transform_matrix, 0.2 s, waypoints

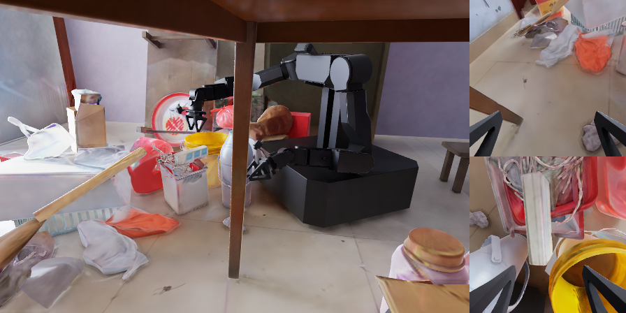R 545 -232 365, 14 11 -98, 26 -96 -7, 74. L 437 215 276, 92 -2 -40, -15 -94 -29, 99. Camera 834 1159 731, -32 -88 -34, -94 34 0
right matrix: 0.955 0.260 0.143 0.545 0.245 -0.963 0.113 -0.232 0.167 -0.072 -0.983 0.365; gripper: 0.074
left matrix: 0.373 -0.149 0.916 0.437 -0.327 -0.945 -0.021 0.215 0.868 -0.291 -0.402 0.276; gripper: 0.099

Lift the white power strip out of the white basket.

right matrix: 0.915 0.316 0.250 0.533 0.300 -0.949 0.100 -0.218 0.269 -0.016 -0.963 0.339; gripper: 0.076
